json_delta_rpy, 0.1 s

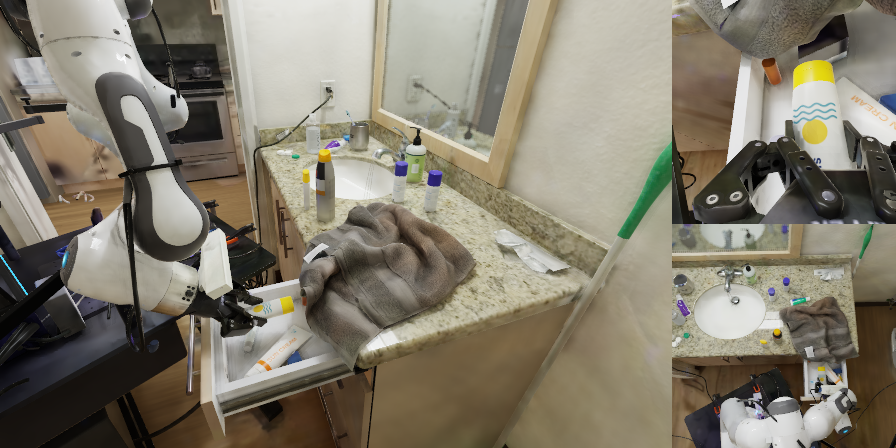R 480 -9 -52, 19 70 -69, 87 -44 -21, 47. Camera 936 -251 461, -59 62 -52, 72 69 0

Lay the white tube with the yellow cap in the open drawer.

{"arm": {"position": {"x": 0.7, "y": 1.8, "z": -6.1}, "rotation": {"roll": 0.3, "pitch": -0.1, "yaw": 0.0}, "grip": 0.08}}
